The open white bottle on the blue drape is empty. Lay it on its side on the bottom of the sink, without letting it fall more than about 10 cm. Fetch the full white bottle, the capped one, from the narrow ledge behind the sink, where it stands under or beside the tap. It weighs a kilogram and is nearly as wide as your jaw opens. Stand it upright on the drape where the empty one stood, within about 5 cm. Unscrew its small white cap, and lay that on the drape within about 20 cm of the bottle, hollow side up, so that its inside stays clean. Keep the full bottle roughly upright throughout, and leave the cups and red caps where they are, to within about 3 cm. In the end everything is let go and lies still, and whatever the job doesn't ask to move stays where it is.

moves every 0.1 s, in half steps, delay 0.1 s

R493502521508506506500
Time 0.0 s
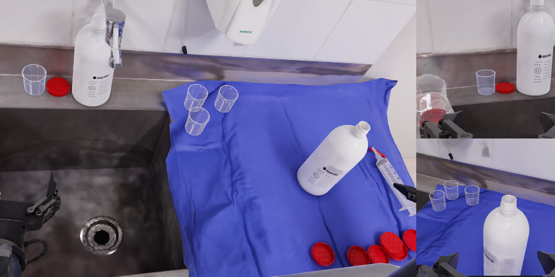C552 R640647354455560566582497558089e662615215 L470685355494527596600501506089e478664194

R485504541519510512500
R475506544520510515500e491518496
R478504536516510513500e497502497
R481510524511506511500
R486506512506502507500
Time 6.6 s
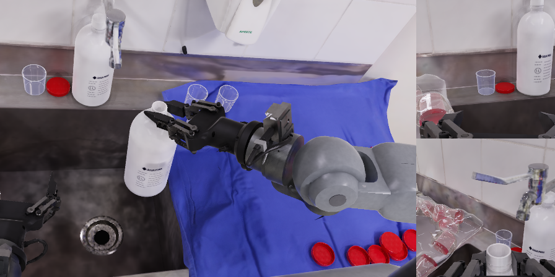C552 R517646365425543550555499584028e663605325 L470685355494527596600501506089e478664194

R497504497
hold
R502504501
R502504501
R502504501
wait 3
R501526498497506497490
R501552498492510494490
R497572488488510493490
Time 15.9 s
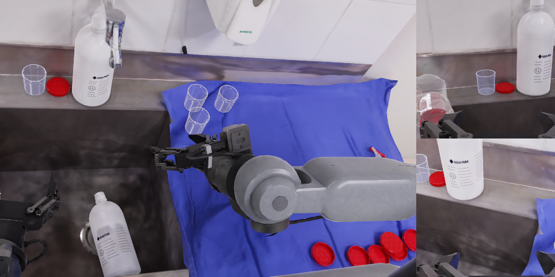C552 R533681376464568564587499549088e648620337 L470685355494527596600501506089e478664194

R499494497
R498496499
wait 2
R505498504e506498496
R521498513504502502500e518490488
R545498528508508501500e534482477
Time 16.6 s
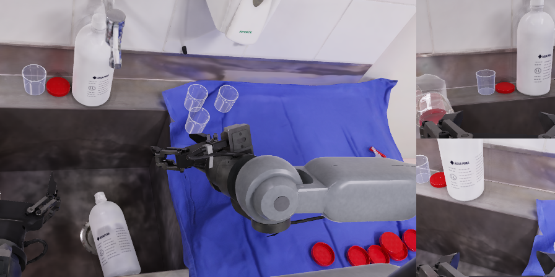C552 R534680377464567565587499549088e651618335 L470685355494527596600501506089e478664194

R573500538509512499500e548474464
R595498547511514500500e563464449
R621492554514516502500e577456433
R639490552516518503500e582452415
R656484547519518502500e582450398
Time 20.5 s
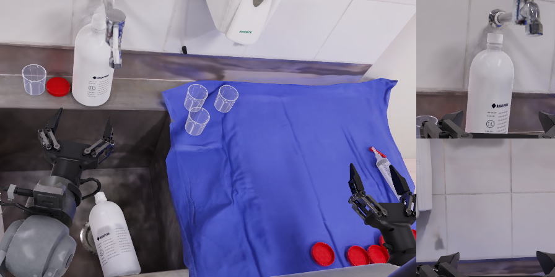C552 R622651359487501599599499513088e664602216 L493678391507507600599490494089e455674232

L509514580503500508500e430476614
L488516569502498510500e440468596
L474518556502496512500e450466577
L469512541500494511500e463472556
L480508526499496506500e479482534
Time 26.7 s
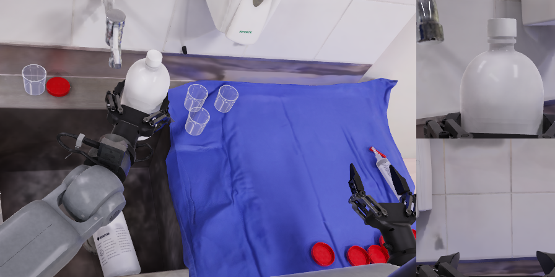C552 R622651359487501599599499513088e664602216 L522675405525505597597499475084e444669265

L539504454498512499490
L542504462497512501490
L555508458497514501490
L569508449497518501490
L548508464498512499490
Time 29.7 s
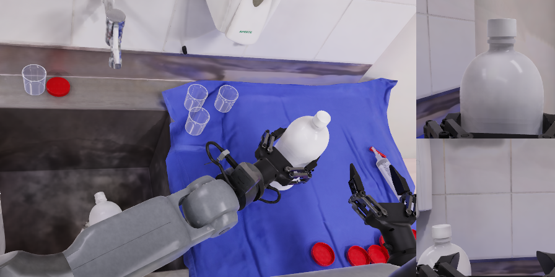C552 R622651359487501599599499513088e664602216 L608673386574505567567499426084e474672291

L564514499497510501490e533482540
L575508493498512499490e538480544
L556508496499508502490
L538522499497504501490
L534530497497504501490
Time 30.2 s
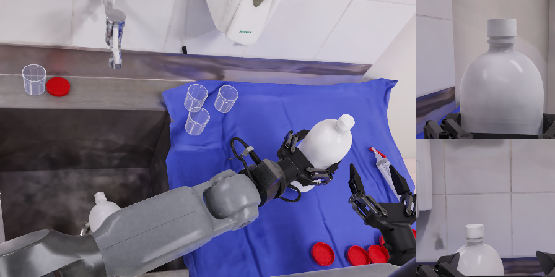C552 R622651359487501599599499513088e664602216 L620673386578505562562499422084e481669298

L531530494e516488518
L524522495497504501490e508486521
L516520498
L512520498
L509524495
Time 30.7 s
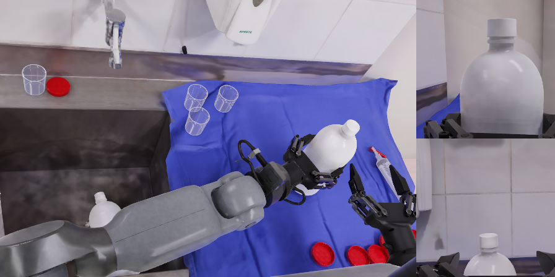C552 R622651359487501599599499513088e664602216 L624677387579505560561499420084e484667301

L509524493
L512524492e505494509
L512524492e504492510
L508520492
L502518494
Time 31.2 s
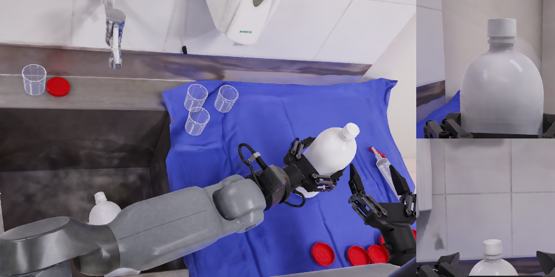C552 R622651359487501599599499513088e664602216 L626679386580504560560499420084e485666303

L502518494
L502518494
L502518494
L502518494
L502518494
L502516494
L502516494
L501514494
L500514496
L500514496
R496504529509502499460 L500510496
R492508560519504502460 L500510496
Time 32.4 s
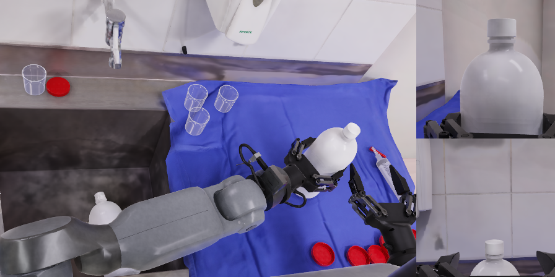C552 R623651360488499599599498512079e664608218 L626679386580504560560499420084e485666303

R485508576524502504463e499648548 L500510496
R482504577526500505482e481650544 L500510496
R493498547518502503493 L500510496
R495498542514502502500 L500510496e493490510
R495504543514502502500 L500510496e493490512
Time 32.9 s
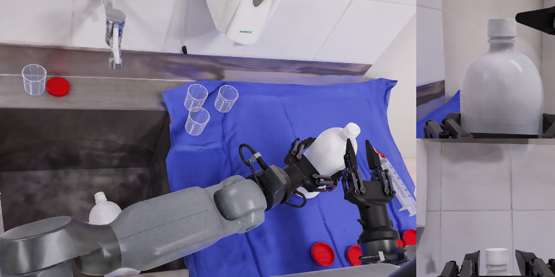C552 R620654374489482598599498511042e662633226 L626679387579504561561498421084e485666303

R495504548516504503500e460590527 L500510496
R496500531510502502500e458570506 L500510496
R503498512503502503460 L500510496
R506498502501502503460 L500510496
R500500500500500500469 L500510496
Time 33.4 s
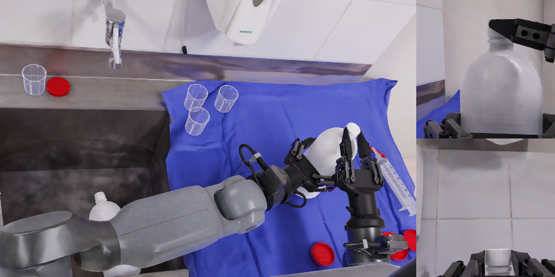C552 R619655380491476597600499509029e658644229 L626679386579504561561498420084e484665305

R497500501500500500471 L500510496
R499500502500500500471 L500510496
R499500502500500500471 L500510496
R497500501500490500490 L500510496499504502490
R497500501500480500490 L501510494499508502490
R496500498501468498490e534462512 L501510494499512502490
R496500498502462496490e532462516 L502510494499514502490
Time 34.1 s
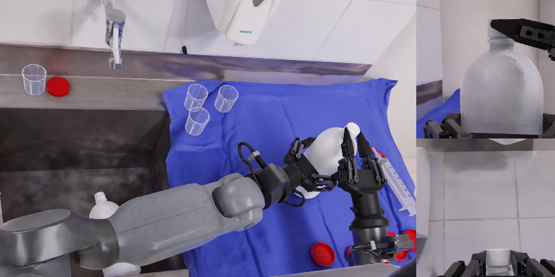C552 R619655381479475594598501522029e662639232 L626679386582504557557498418084e483663306

R498500499502462496490 L503510493498514504490e489478521
R496500500500460496490 L502510494498514504490e490478524
R496500500500460496490e529476539 L500510496499514502490
R496500500500460496490e514502534 L500510496499514502490
R497498501501460498490 L502510496501514503490
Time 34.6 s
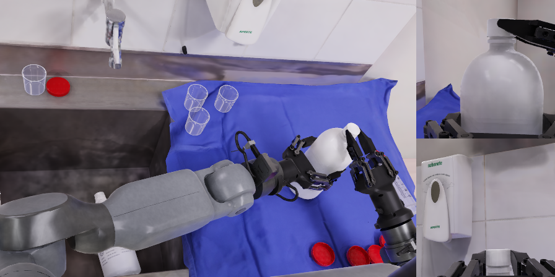C552 R620655380448475582584500554029e670632241 L626679385588504547547498412084e481660310

R495498502501460498490 L501510498501514503490
R494498504502460496490e505526554 L500510500499514502490
R494498504502460496490e495542557 L498510499498514504490
R497496503503460499490 L500510500500512504490
R495494502503460499490 L500510500501512503490
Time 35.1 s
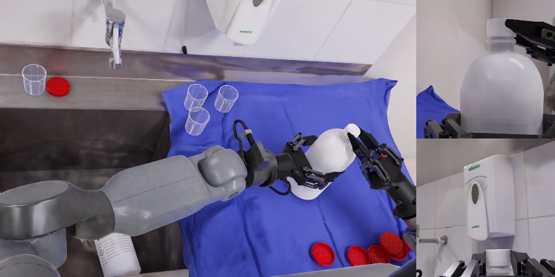C552 R621655380423475558560500580029e672636254 L627679384593504535535498406084e481656313

R494494504501460498490 L500510500499512502490
R494494504501460498490e500512596 L499510502500514504490e504476521
R496486505501476498490e501504559 L499510502500508504490e503480519
R496480505503492499490 L498510504
R496486500 L499510502
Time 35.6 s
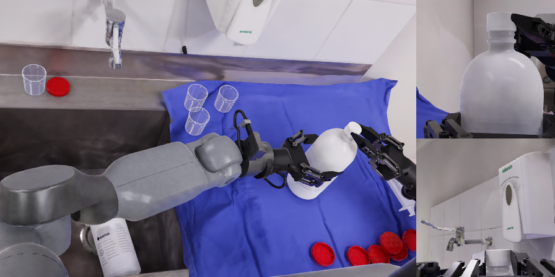C552 R621653381411475538539499592029e674638269 L627679384596504527528498404084e482653316

R496484500 L500510500
R496484500 L500510500
R496486500 L500510500
R496488498 L497510501
R496488498 L497510501
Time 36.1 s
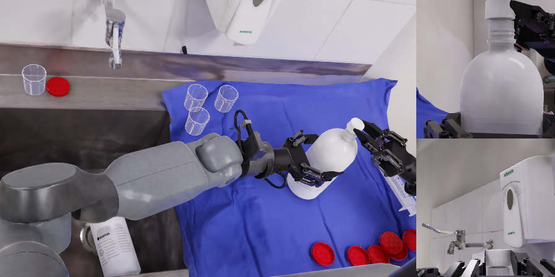C552 R621650381411475537539499592029e674636270 L627679384596504528528498404084e482652317

R496488498e509482499 L497510501
R498492499e508482501 L497510501
R496498498 L497510501
L497510501
L497510501
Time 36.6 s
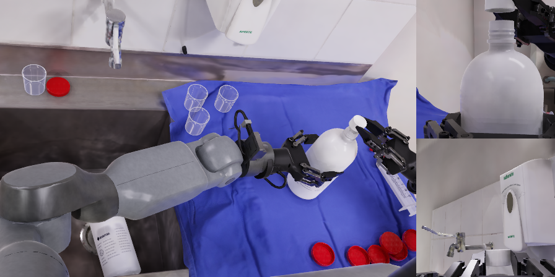C552 R621648381411475537539499592029e675634269 L627679384596504528528498404084e482652317

L497510501
L497510501
L497510501
L497510501
L497510501
L497510501
R504496502505504493490 L497510501
R507494503511510489490 L497510501
R511490505518516484490 L497510501
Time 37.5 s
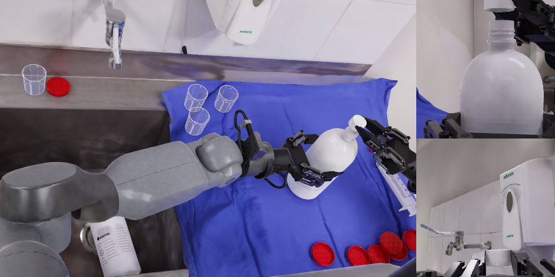C552 R621647382411477539542493591029e676633267 L627679384596504528528498404084e482652317

R513492505521520481490 L497510501
R517496505523520477490 L497510501
R518500503523520477490e484528456 L497510501
R520500504523520477490e475544457 L497510501
R525494508525520478490 L497510501
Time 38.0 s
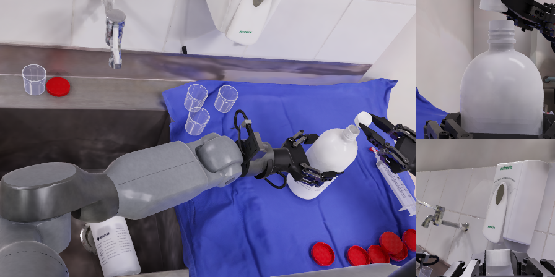C552 R625648383415486551552466578029e674634259 L627679384596504528528498404084e482652317

R524492510525520476490 L497510501
R522498509522520474490e468548467 L497510501
R523504508520518474490e457562469 L497510501
R528498512523520477490 L497510501
R528502512524518475490 L497510501
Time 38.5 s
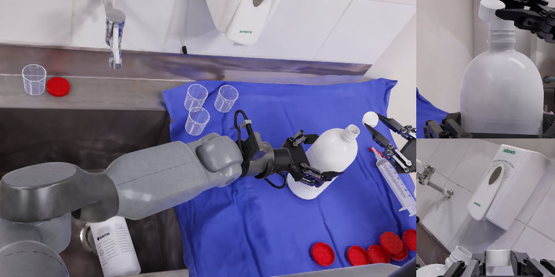C552 R630649386422495563552440560029e667645252 L627679384596504528528498404084e482652317

R524510510523516473490e453558487 L497510501
R526512511521516472490e447568493 L497510501
R527506514521518472490 L497510501
R527510514521518472490 L497510501
R523514512519516471490e452550499 L497508501
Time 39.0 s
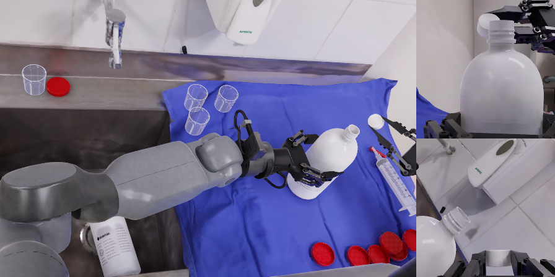C552 R636653388431504573539418541029e658655249 L627679384596504528528498404084e482652317

R523518512517514470490e450550505 L497510501
R525514513518514468490 L497510501
R525514513516514468490 L497510501
R524514510516512468490 L497510501
R513538501509506463490e560420462 L497510501
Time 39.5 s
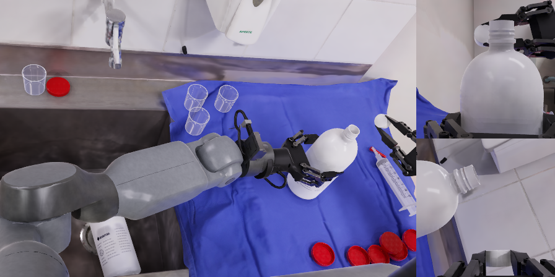C552 R643656392445509583518404523029e654658246 L627679384596504527528498404084e482652317

R511548500506506461490e517472481 L497510501
R515536506507508464490 L497510501
R518528508509510465490 L497510501
R518522508510504465490e511484494 L497508501
R516522509510496465490e532460501 L497510501
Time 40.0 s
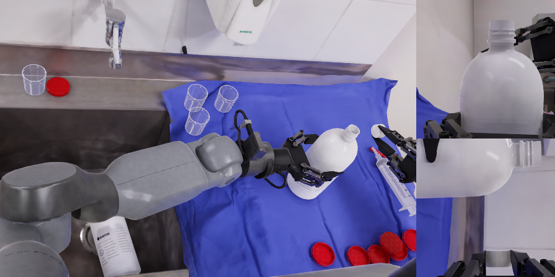C552 R647664393455520587486402515029e659651241 L627679384596504527528498404084e482652317

R514538504504490460490 L497510501
R519540506505492463490 L497510501
R517536505507492464490e535454510 L497510501
R515534506507490464490e545436511 L497508501
R509544499504488460490 L497510501
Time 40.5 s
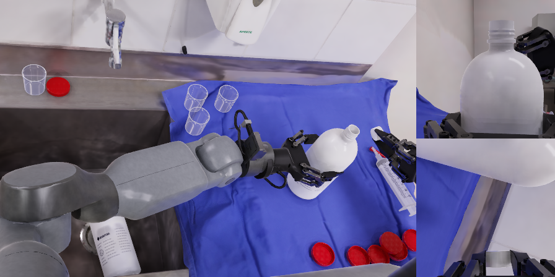C552 R649671395455529585453412506029e666642243 L627679384596504527528498404084e482652317

R511542500503488462490 L497510501
R508538501504488465490e538438518 L497510501
R508536501507488464490e541430522 L497510501
R502548494501484461490 L497510501
R504544495502484464490 L497510501
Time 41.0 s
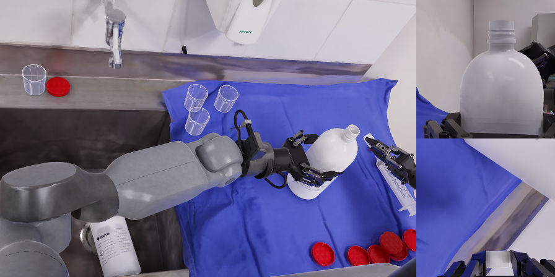C552 R649680395457539581427432494029e674630247 L627679384596504527528498404084e482652317

R506536501507484464490 L497508501e498492506
R506536501507486464490 L497508501e498492506
R507536499504484465490e518464525 L497510501
R504534500504482465490e519462528 L497510501
R506536501504482465490 L497508501
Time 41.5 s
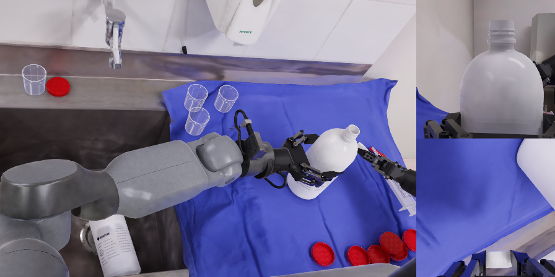C552 R649687395459548578411459478029e678623252 L627679384596505527527498404084e482651318

R505536498503482467490 L497508501
R507534499503480467490 L497508501
R506530501506480466490 L497508501
R506530501505480467490 L498504499499500502514
R506530501503480467490 L500500500499500502507
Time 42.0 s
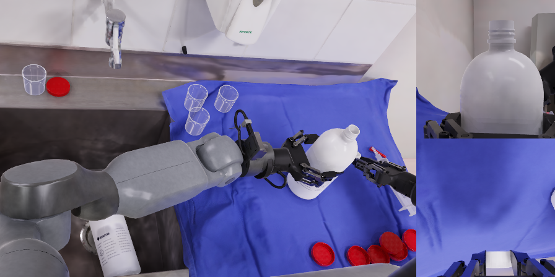C552 R649695395461556573409488460029e680616258 L627679384596505527527498404084e482651318

R506530501501486477490 L500500500499500502506
R506528502500494489490 L499494502
R509528499501498494490 L498494504
R510520502 L498494504
R508514506502498496490 L498494504
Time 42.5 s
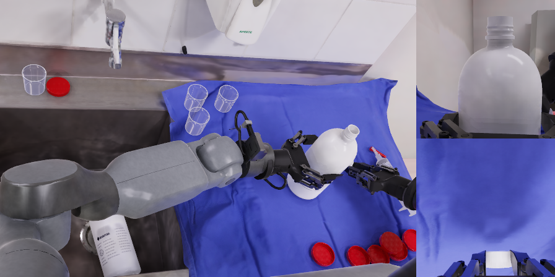C552 R648701394462560570412498453029e681613263 L627680383596506527527498404089e482651318

R508512506 L499494502
R508508506502500496490 L499496502
R509508504
R508508506502500496490
R508508506e503490514
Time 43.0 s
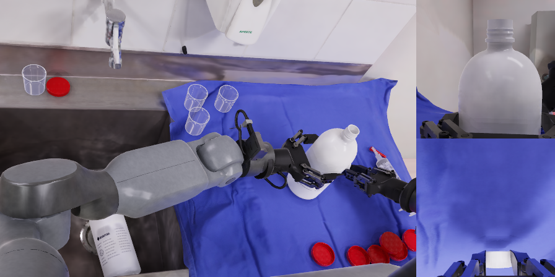C552 R649704394462561570412500452029e682613265 L627680383596506527527498404089e482651318

R508504506502500496514
R508504501499500497512
R510500502501500498510
R509498504
R509500504
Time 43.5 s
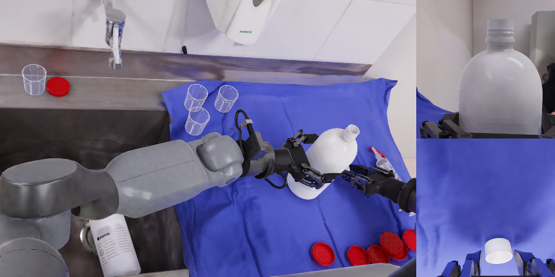C552 R649704395462561570413501452039e682612267 L627680383596506527527498404089e482651318

R509500504
R506500502
hold
hold
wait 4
R505482493500500500511 L490490498
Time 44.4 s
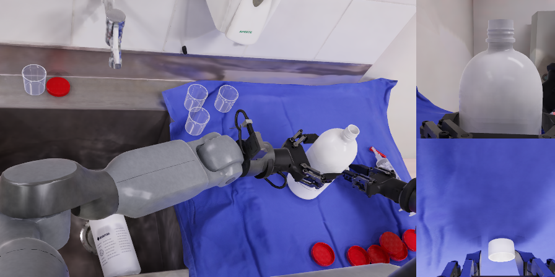C552 R649704395462561570412501452039e682612265 L627680383596506527527498404089e479650318

R507464488500500500511 L478478495
R507430479499500502532 L456458490
R508408471499500502527 L442440482
R511390474504500502532 L433428478
R508390475504500502519 L433422474
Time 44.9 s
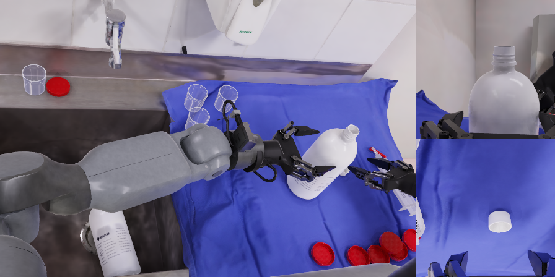C552 R653687391462561570412501452077e681613255 L615669382596506528528498404089e469648317

R504432484502500501511 L463450480
R498472495 L492480488
R494500493 L506502492
R493500495 L503506497
R493500495 L503504497
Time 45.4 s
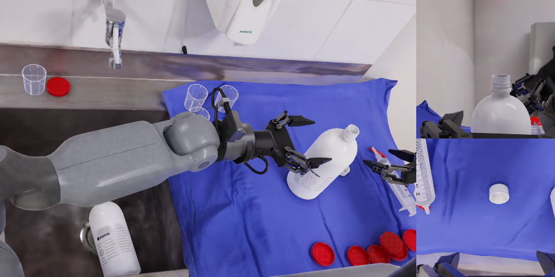C552 R654679389463560570412501452088e679613249 L610663379596505527527498404089e461645316

R493500497 L501504498
R496500498
hold
hold
hold
